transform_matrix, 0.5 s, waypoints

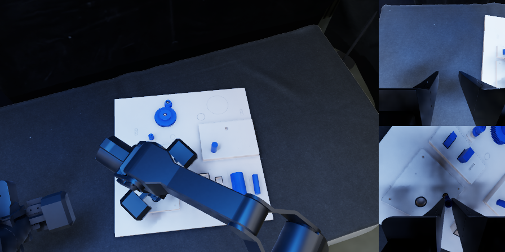R 371 0 50, 22 -16 -96, 46 -85 25, 9. L 362 267 157, 56 0 -83, 0 -100 0, 32. Camera 150 11 771, 42 -14 -90, -30 -95 0
right matrix: 0.859 0.462 0.221 0.371 0.499 -0.852 -0.159 0.000 0.115 0.247 -0.962 0.050; gripper: 0.009
left matrix: 0.826 -0.003 0.564 0.362 -0.002 -1.000 -0.001 0.267 0.564 -0.001 -0.826 0.157; gripper: 0.032

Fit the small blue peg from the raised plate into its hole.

right matrix: 0.861 0.459 0.219 0.373 0.495 -0.854 -0.157 0.000 0.115 0.244 -0.963 0.047; gripper: 0.003
left matrix: 0.826 -0.003 0.564 0.362 -0.003 -1.000 -0.001 0.267 0.564 -0.001 -0.826 0.157
